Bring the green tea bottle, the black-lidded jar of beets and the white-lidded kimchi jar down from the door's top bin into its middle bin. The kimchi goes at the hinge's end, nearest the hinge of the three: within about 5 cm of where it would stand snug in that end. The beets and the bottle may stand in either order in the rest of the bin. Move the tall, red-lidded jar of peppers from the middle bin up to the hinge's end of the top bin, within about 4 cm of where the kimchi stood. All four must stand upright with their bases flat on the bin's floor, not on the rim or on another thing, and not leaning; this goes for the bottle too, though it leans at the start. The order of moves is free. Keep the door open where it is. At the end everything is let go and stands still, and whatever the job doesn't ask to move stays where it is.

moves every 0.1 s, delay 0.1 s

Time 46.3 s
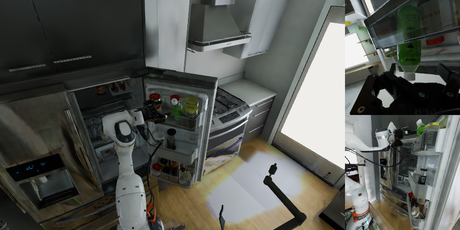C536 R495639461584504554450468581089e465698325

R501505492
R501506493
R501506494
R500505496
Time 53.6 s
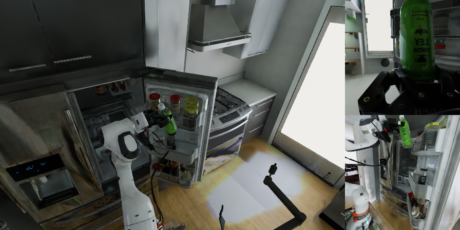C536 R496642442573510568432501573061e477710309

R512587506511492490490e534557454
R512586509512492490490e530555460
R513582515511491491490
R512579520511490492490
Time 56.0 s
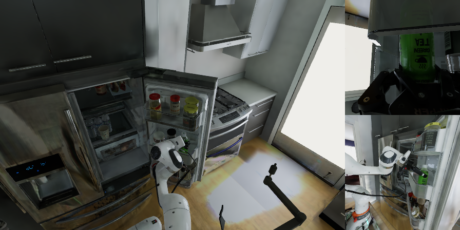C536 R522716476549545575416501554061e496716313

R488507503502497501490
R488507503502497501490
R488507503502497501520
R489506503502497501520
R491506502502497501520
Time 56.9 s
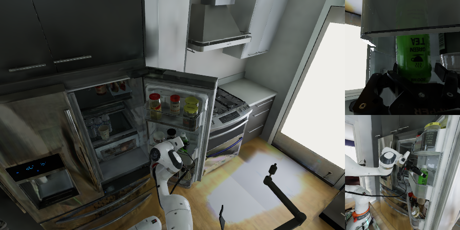C536 R519716477546543577414499552080e498718313

R500505500
R500503500
hold
hold
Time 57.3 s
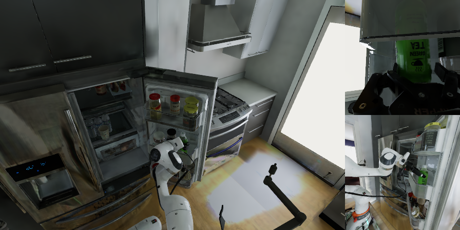C536 R519718477546544577414500551080e499718313

hold
R492492485
R483483471
R472474453500500500500
R466468440501500499500
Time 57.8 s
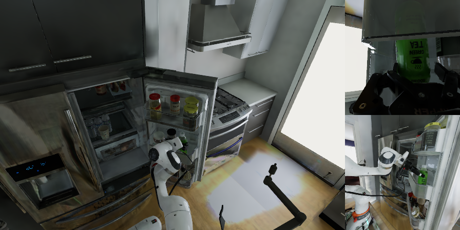C536 R515715473547544576415499553080e498720310

R464468429502499498500
R464470424502499497500
R469478432501499497509
R474484442501499497509
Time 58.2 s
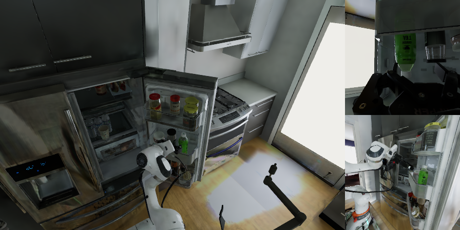C536 R504704454548542578415498553082e496728300

R486494465500499498507
R496501484
R501504495
R501504499
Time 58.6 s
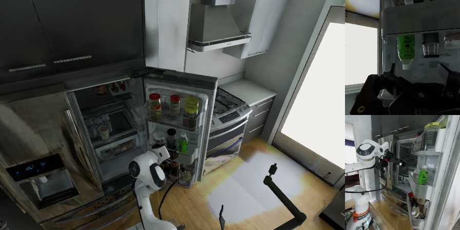C536 R500702447547540578415498553088e495735294

R502502499
R502501499
R502500499
R502500499
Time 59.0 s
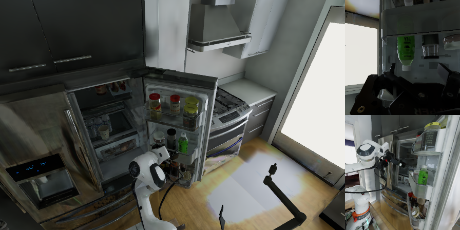C536 R500703447547540578415498552088e495735294

R502500499
R502500499
hold
hold
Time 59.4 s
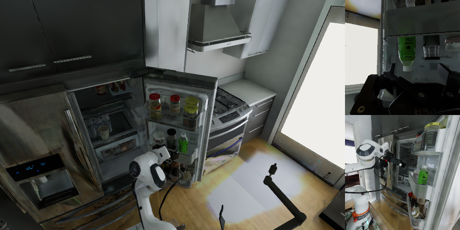C536 R501703446548541578415500552088e494735294

R498498501
R498498502
R498498502
R499499501
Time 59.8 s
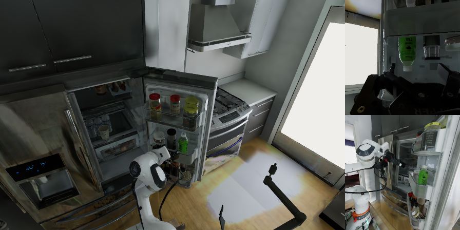C536 R501703446547541578415500552088e493735294

hold
hold
hold
hold
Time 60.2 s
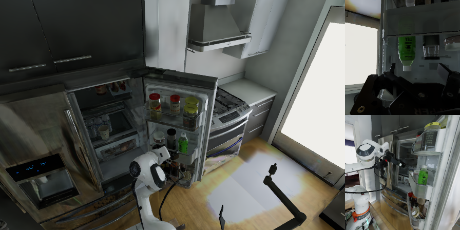C536 R501703446547541578415500552088e493735294

hold
hold
hold
hold
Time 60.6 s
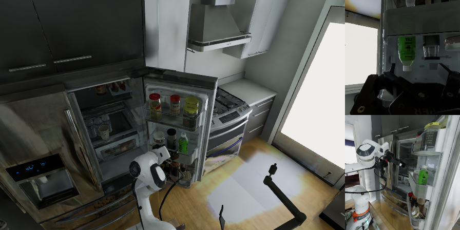C536 R501703446548541578415500552088e493734294

hold
hold
hold
hold
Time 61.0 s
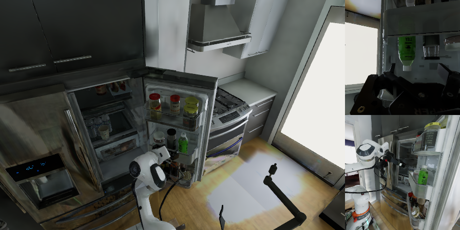C536 R501703446548541578415500552088e493734294

done
